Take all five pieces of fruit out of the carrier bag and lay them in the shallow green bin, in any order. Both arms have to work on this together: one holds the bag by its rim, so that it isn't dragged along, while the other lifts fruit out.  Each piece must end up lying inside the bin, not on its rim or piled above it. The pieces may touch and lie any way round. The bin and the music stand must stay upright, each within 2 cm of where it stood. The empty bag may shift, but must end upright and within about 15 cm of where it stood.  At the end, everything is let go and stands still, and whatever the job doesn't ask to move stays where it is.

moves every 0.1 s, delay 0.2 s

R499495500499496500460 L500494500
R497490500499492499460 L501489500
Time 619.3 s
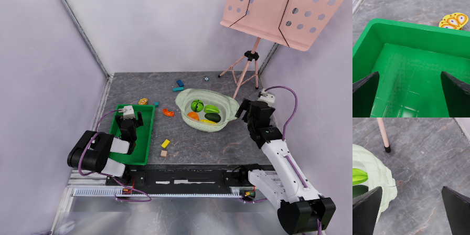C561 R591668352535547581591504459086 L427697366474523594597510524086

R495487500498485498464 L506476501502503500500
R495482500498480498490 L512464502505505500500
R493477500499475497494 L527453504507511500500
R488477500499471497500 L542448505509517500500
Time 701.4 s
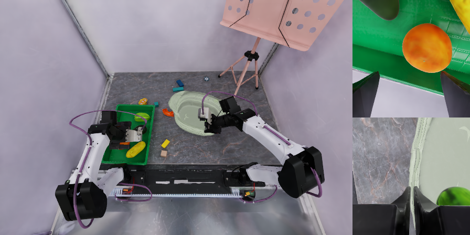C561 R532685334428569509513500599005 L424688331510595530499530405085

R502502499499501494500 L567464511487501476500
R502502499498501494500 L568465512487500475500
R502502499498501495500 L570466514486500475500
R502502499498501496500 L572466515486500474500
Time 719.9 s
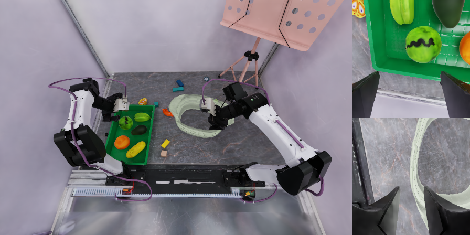C561 R536666333435576507513501599035 L420675357542588520500522402085

done
